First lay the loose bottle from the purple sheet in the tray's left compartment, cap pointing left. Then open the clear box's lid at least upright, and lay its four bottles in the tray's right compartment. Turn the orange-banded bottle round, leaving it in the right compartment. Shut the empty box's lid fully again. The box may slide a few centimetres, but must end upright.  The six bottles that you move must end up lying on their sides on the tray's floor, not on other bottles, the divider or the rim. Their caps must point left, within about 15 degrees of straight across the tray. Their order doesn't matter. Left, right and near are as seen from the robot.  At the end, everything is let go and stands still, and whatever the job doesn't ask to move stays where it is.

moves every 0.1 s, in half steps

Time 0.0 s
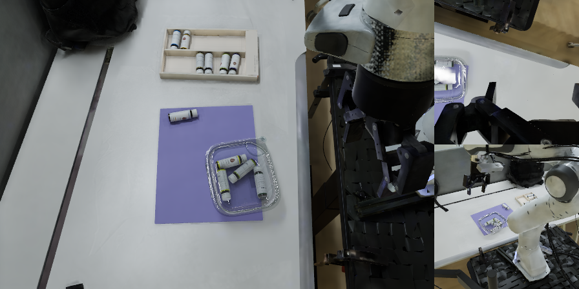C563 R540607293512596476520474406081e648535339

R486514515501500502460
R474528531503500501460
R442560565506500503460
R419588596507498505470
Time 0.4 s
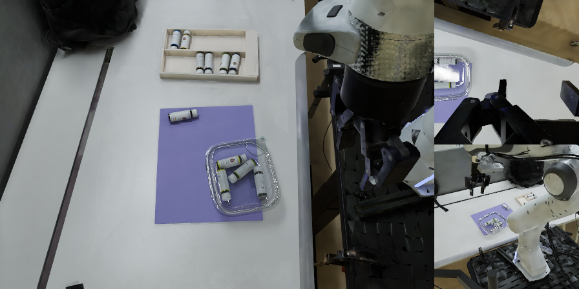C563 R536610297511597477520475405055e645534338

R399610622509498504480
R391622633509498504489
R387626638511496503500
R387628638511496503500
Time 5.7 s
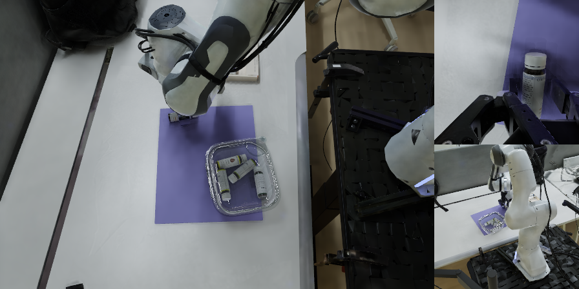C563 R469709377500600500520500402039e542559347

R494500501
R496500500
hold
hold
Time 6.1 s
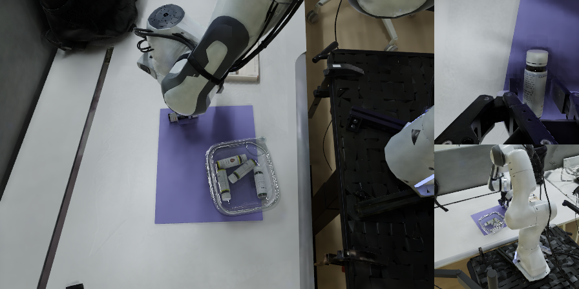C563 R468709378500600500520500402039e542559347

hold
hold
R502500499500502500460
R502500499500502500460
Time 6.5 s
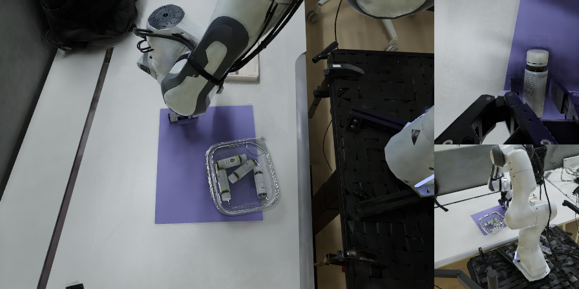C563 R468709378500600500520500402032e542559347

R502500499500502500462
R502500499500500500472
R502500499500500500477
R502498499500500500477
R502478499500500500477
R502458499
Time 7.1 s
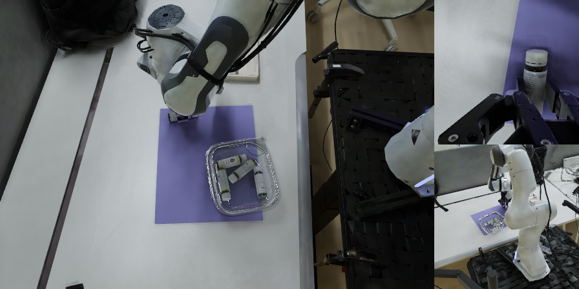C563 R468709378500600500520500402023e542559347

R503426505502506499490
R503398510502512499490
R506404543508546498490
R509422573512578498490
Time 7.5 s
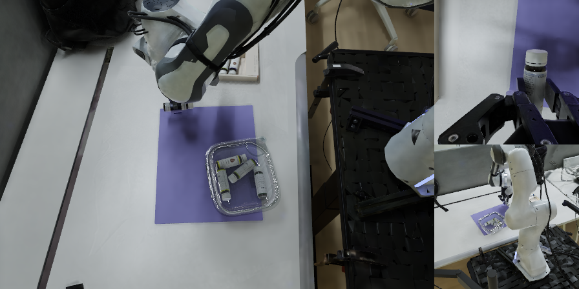C563 R466699381499600501506501400023e545555346

R512450594516602500490
R508472603519616501490
R500482606519622505490
R490488609520624507490
